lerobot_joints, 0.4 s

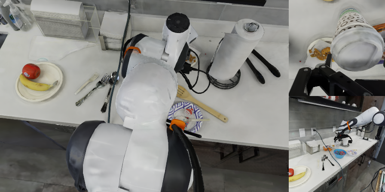R joints -8 31 -6 -97 8 148 -8, 743 -177 145, 34 -7 -94, 19 98 0, 88. Camera 162 -67 915, 45 1 -89, 2 -100 0
{"j1.pos": -7.9, "j2.pos": 30.6, "j3.pos": -6.4, "j4.pos": -96.5, "j5.pos": 7.7, "j6.pos": 147.8, "j7.pos": -8.3, "grip.pos": 99}

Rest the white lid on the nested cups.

{"j1.pos": -7.5, "j2.pos": 28.1, "j3.pos": -6.9, "j4.pos": -97.1, "j5.pos": 7.1, "j6.pos": 145.8, "j7.pos": -7.3, "grip.pos": 100}
